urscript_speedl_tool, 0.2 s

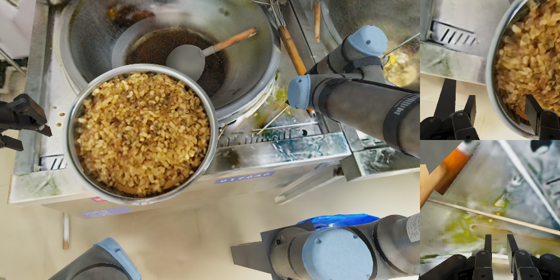R 341 688 465, -19 98 11, -48 0 -88, 18. L -294 465 196, 21 97 11, 87 -24 44, 54. Camera 755, 9 91 40, 100 -10 0

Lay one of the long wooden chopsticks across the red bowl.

speedl(in_tool([-0.005, 0.007, 0.001, -0.02, 0.06, -0.40]), a=5) # right
rq_move(203) # right
speedl(in_tool([0.000, 0.000, 0.000, 0.00, 0.00, 0.00]), a=5) # left
rq_move(95) # left
